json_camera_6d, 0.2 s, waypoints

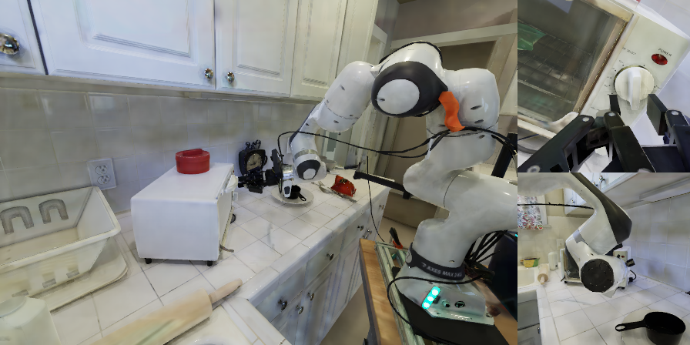R -76 39 869, -99 14 6, -5 -70 71, 33. Camera 447, 5 -95 -32
{"arm": {"position": [-0.076, 0.039, 0.869], "rotation": [-0.143, -0.702, -0.698, -0.054, -0.699, 0.714], "gripper": 0.033}}

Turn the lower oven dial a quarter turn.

{"arm": {"position": [-0.051, 0.040, 0.867], "rotation": [-0.169, -0.772, -0.613, -0.044, -0.615, 0.787], "gripper": 0.035}}
